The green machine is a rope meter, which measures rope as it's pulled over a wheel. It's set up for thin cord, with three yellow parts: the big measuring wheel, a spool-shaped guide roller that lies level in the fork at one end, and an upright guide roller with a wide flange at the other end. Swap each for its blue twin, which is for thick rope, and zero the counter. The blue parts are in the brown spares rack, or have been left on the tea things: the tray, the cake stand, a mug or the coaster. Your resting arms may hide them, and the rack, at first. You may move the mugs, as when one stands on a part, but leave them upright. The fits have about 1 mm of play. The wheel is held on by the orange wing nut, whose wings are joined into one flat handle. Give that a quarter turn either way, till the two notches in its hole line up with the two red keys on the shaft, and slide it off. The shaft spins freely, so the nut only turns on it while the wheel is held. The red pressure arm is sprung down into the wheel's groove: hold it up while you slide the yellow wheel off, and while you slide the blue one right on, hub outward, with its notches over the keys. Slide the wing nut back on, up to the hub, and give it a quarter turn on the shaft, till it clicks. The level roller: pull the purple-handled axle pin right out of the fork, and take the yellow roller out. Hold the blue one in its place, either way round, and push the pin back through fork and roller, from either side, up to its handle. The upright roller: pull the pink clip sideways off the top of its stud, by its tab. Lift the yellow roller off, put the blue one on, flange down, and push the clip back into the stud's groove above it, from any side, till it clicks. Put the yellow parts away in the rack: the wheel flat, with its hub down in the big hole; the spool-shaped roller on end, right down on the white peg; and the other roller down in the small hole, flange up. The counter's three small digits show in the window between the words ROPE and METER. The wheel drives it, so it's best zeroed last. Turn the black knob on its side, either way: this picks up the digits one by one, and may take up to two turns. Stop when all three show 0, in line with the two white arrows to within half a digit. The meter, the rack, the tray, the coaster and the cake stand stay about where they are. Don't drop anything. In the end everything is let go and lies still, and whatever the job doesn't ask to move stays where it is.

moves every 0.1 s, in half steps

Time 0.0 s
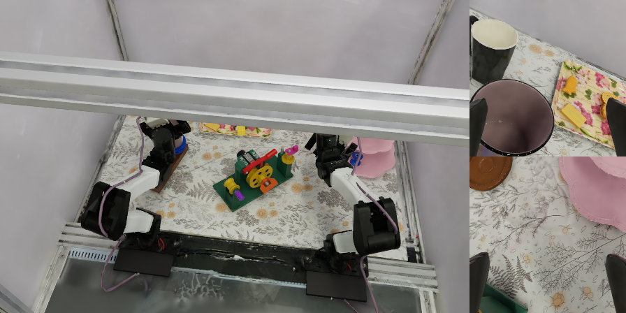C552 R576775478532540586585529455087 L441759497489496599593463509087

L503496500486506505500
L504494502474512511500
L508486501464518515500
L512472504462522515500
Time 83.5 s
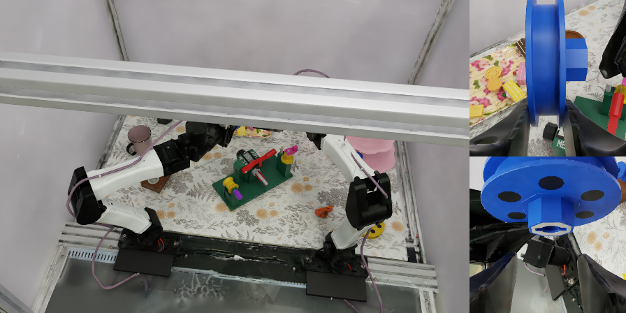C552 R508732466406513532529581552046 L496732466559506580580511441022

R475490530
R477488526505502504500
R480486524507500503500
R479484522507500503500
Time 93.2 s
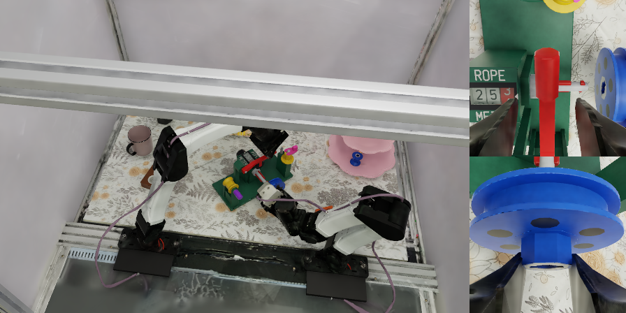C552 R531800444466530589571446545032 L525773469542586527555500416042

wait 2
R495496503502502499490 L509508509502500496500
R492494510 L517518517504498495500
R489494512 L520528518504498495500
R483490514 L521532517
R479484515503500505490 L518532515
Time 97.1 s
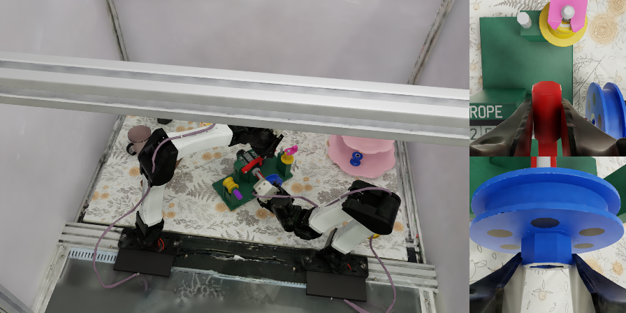C552 R528800448468530590571445544032 L528777471559572537554499416018

L491470494
L492476496
L495488496
L499496498
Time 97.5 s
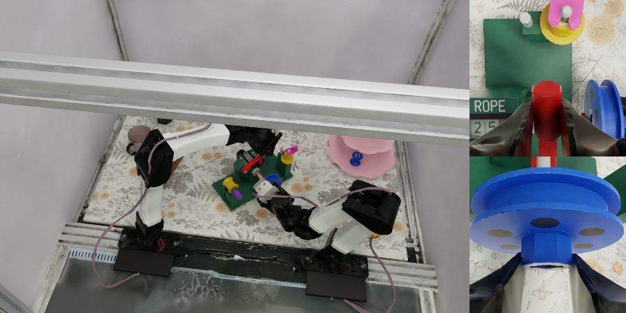C552 R528800448468530590571445544032 L528773471560571538554499416018

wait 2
R500502500
R498502501
R496502505
R495500506
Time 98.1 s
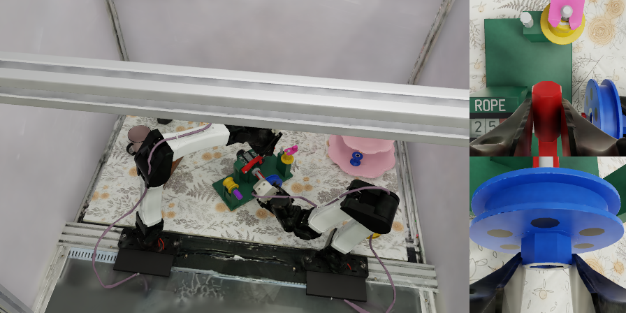C552 R528801448468531590571444544032 L528773471560571538554500416018

R493496507
R491492509
R489490512
R488490514
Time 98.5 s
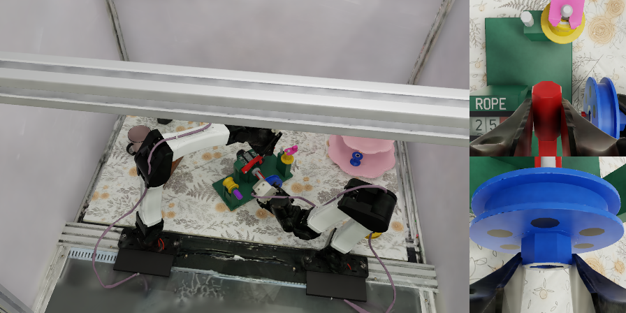C552 R529802448469531590570444544032 L527773471559571538554500416018

R486490515
R483488517
R482484515502498506490
R482482515502498506490
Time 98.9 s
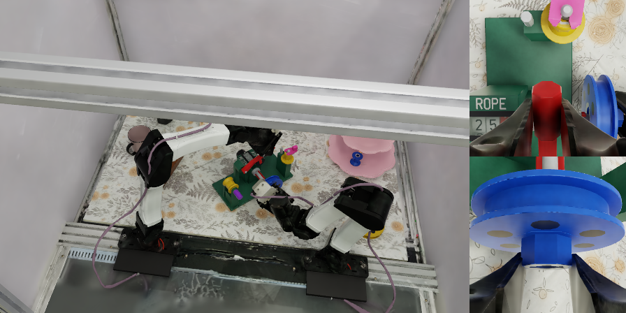C552 R529803449470532590569443544032 L527773471559571538554500416018

R480478514503498508490
R480478514503498508490
R480478514503498508490
R480478514503498508490
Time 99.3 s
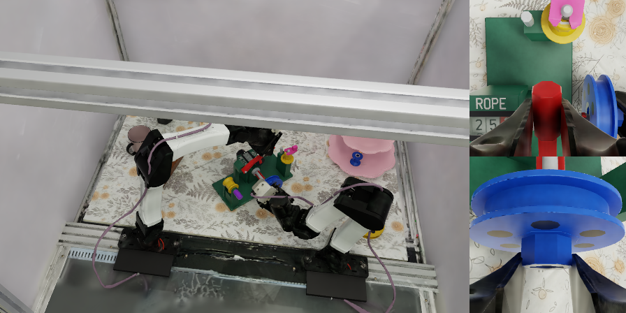C552 R529803449470533590569442544032 L527773471559571539555500416018

R481478511503498508490
R481478511504498509490
R482478510504498509490
R482478510504498509490 L503502498
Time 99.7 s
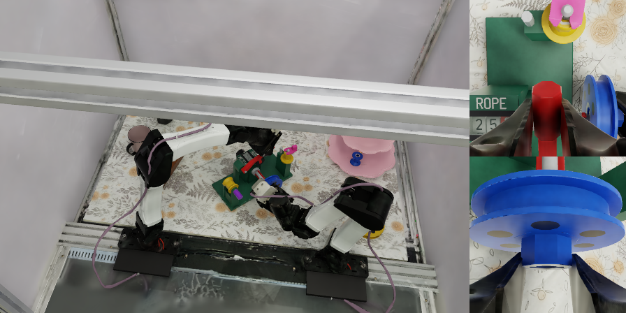C552 R529803449470533589568442544032 L527773471559571539555500417018

R482478510504498509490
R482478510504498509490
R482478510504500509490
R482478510504500509490
R482478510504500509490
R482478510502498510490
R483482504501498509490
R487484499499500506490
R490484497
R491484494
R494484492499500506490
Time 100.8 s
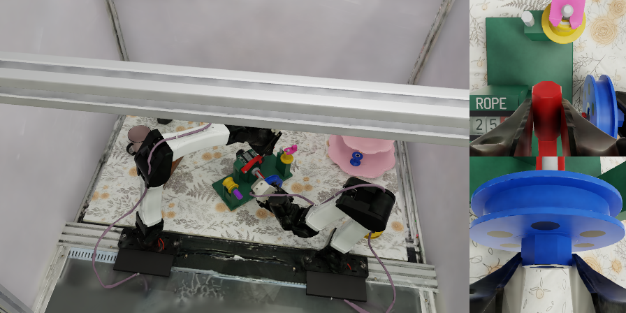C552 R529803449471534589567441545032 L527773471559571539555500417018

R496486491499502506490
R501488487498502504490
R504492485
R509496481
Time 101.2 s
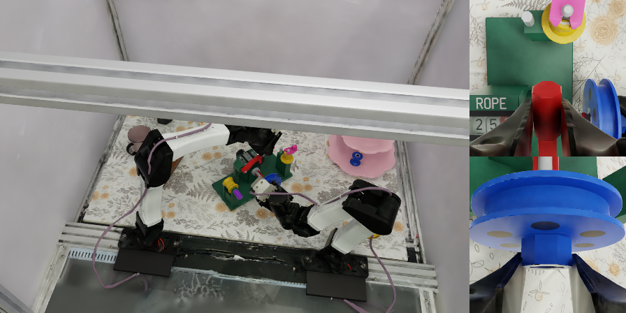C552 R528800449469533589568443545032 L527773471559571539555500417018

R514500478497504502490
R511504485
R511506492
R514512500498506497490
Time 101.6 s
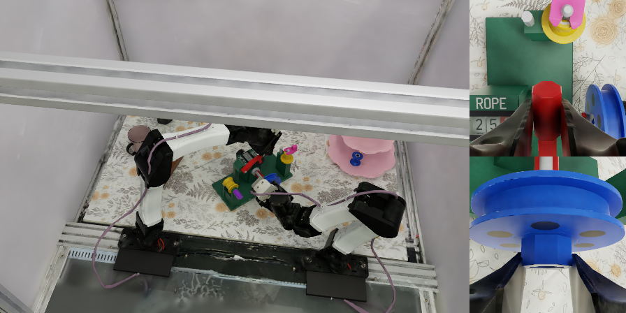C552 R527798448467532589569445546032 L527773471559571539555500417018

R513514501498506497490
R510512503498506497490
R506510505498506497490
R505504504
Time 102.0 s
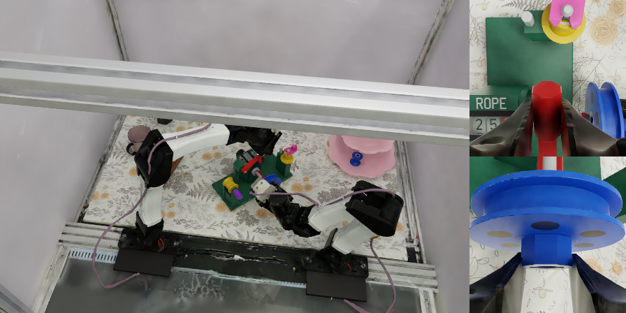C552 R528800448468534589569444546032 L527773471559571539555500417018

R505502504
R506502498
R506502498
R506502498
R507502500
R506502498
R506502498
R507502500
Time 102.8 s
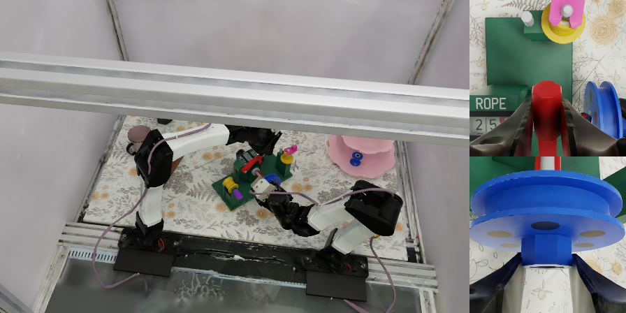C552 R528800448469534589569444545032 L527773471559571539555500417018

R504502499
R504502499
R503504498
R502504499
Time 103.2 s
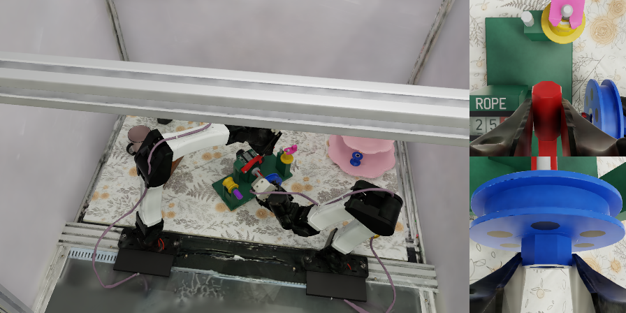C552 R528800448470534589570444544032 L527773471559571539555500417018

R502502499
hold
hold
hold
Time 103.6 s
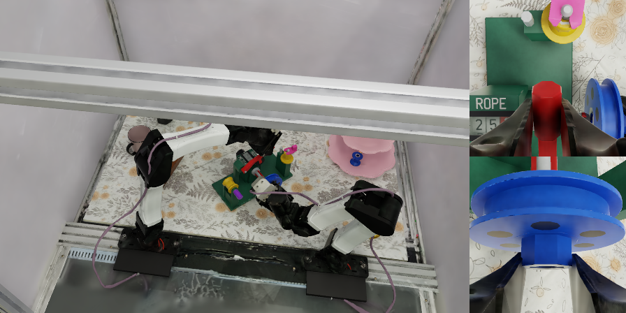C552 R528800448471534589570444544032 L527773471559571539555500417018

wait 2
R498500501
R497500502
R495500503
R493500505
R492500506
R492500506
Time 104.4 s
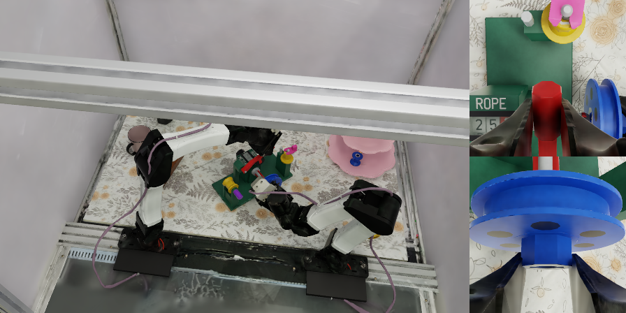C552 R528800448471535589569443545032 L527773471559571539555500417018

R493498507
R491496509
R490496510
R488496511
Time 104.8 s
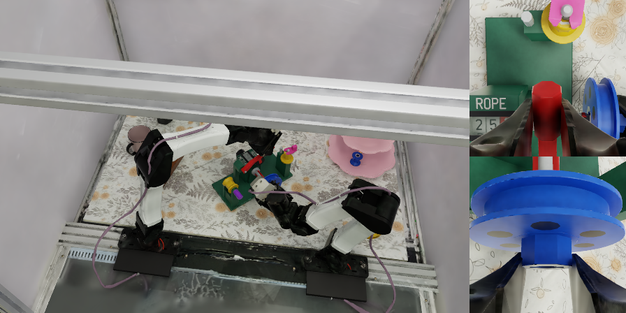C552 R528801449472535589569443544032 L527773471559571539555500417018

R488498511
R486496512
R488494511502496503490
R489496508
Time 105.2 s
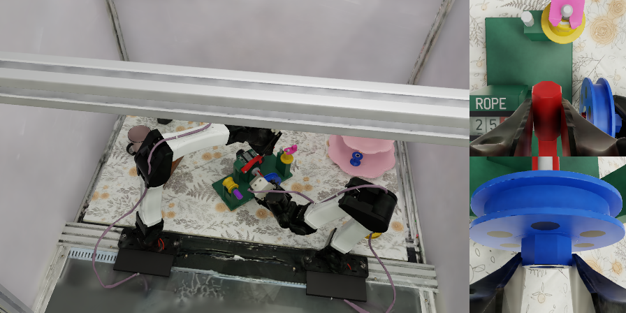C552 R528801450472535589570444544032 L527773471559571539555500417018

R492496506
R492498506
R491498504
R491498504
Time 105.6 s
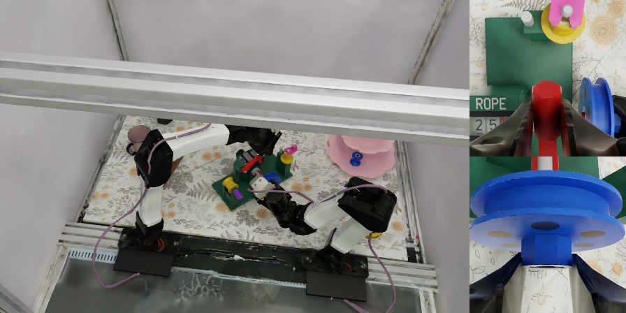C552 R527801450472534590570444544032 L527773471559571539555500417018

R492498503
R494498502
R496496501
R496498501
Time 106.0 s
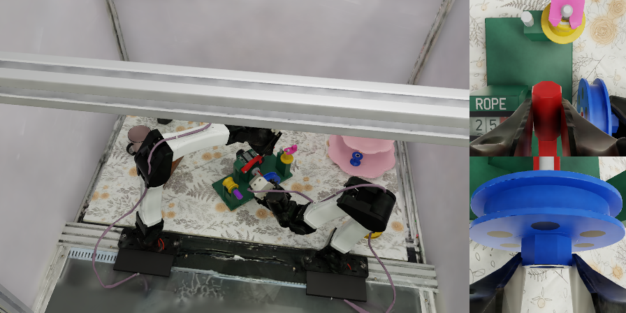C552 R527801451471534589569443545032 L527773471559571539555500416018

R497498500
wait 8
R495498503
R493498507
R489496512
R488496514
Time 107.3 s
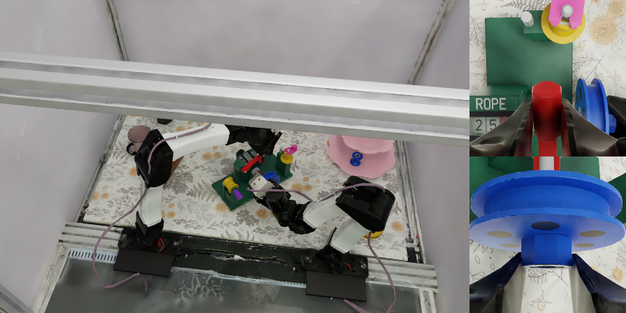C552 R526801451471535589569443545032 L527773471559571539555500416018

R485496518
R485494518
R482494523503498500490
R481494525
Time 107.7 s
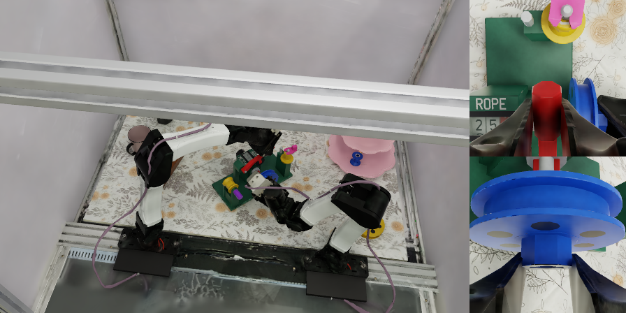C552 R525801454471535589569443545032 L527773471559571539555500416018

R480494524
R481494525
R481494525502498499490
R480494524
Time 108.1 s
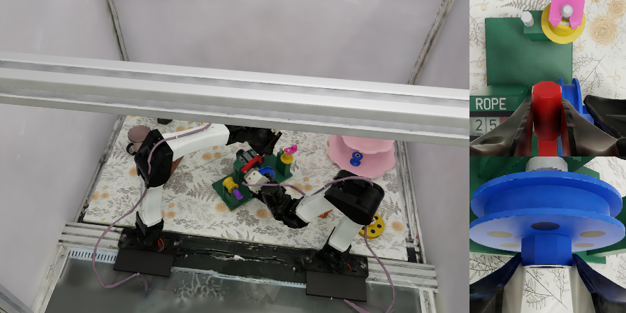C552 R523801457471535589569443545032 L527773471559571539555500416018

R485494518
R486494515
R487496516
R485496518
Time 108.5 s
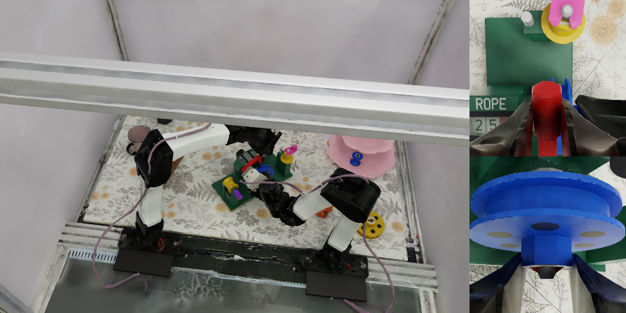C552 R522801459471535589568442545032 L527773471559571539555500416018

R487496516
R489496515
R489496515
R490496514
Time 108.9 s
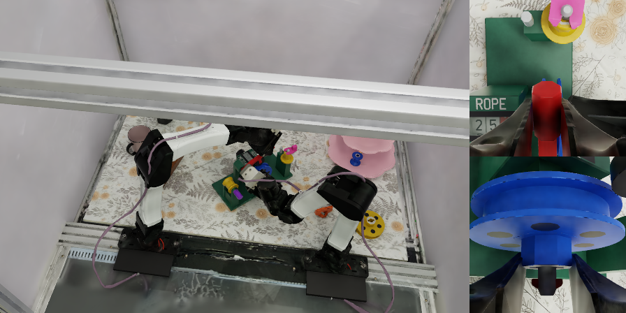C552 R520801461471535589568442545032 L527773471559571539555500416018

R493498507
R497498502
R497498502
R497498502
R497498502
R497498502
hold
